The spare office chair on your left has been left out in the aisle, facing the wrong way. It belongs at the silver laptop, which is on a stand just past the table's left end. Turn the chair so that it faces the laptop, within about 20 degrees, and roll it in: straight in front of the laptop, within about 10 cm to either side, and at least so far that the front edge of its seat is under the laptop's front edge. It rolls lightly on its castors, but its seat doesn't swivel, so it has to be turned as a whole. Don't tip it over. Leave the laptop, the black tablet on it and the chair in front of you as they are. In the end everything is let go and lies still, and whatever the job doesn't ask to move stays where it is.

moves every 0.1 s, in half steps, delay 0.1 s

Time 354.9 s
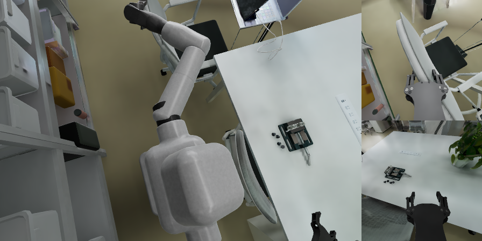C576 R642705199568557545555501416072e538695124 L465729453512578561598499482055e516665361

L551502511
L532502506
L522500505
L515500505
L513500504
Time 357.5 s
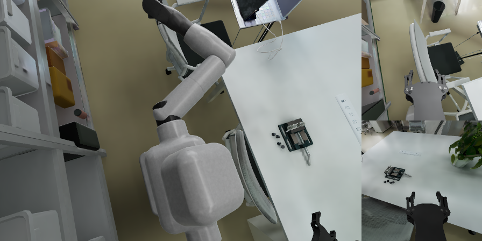C576 R642705199568557545555501416072e538695124 L475708441499579562600500502072e536661348

hold
hold
hold
hold
hold
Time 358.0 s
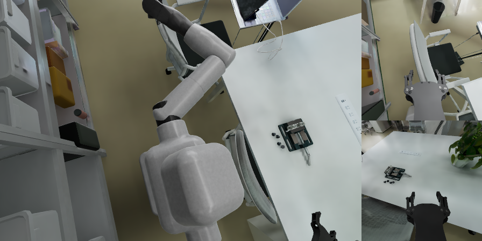C576 R642705199568557545555501416072e538695124 L475707441499579562600500502072e536661348

hold
hold
hold
hold
hold
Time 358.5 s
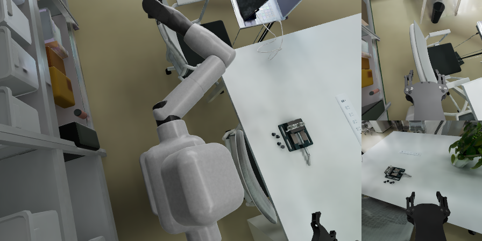C576 R642705199568557545555501416072e538695124 L475707441499579562600500502072e536661348

hold
hold
hold
hold
hold
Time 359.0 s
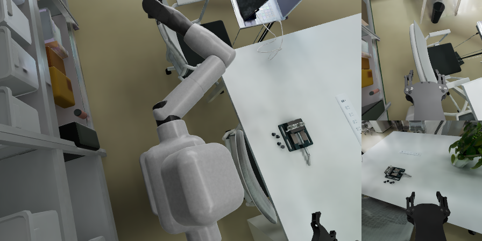C576 R642705199568557545555501416072e538695124 L475707441499579562600500502072e536661348

done
